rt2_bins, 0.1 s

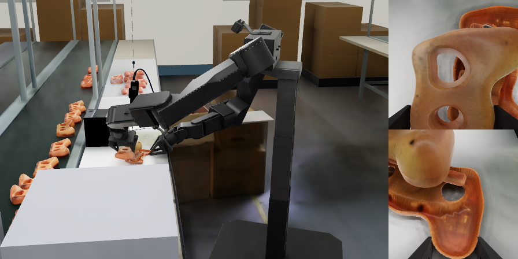R 563 84 14, 79 22 -58, 28 -96 1, 36. L 645 182 50, 6 -44 -90, -99 -11 -1, 67. Base. Camera -128 1826 797, 26 -90 -34, -96 -27 0

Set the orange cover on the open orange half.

0 128 128 128 128 128 128 169 129 122 128 130 128 123 98 128 128 128
